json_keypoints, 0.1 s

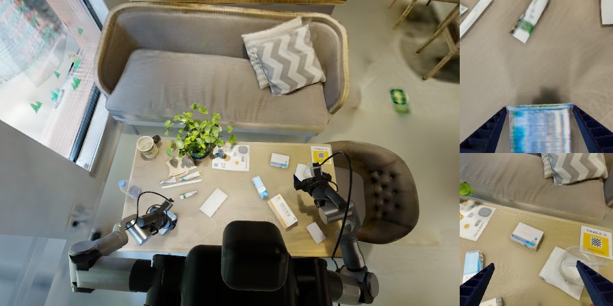R 436 -320 242, 77 21 -60, 28 -96 2, 103. L 254 347 32, 38 -28 -88, -60 -80 0, 86. Camera 69 32 1355, 38 1 -92, 3 -100 0
{"right": {"points": [343.8, -344.9, 314.0, 419.1, -260.4, 240.5, 453.3, -378.9, 242.9]}, "left": {"points": [208.5, 380.6, 137.9, 222.0, 304.3, 32.1, 285.5, 389.1, 32.0]}}

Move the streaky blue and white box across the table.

{"left": {"points": [207.5, 382.3, 137.9, 220.5, 306.1, 31.8, 284.4, 391.2, 31.9]}}
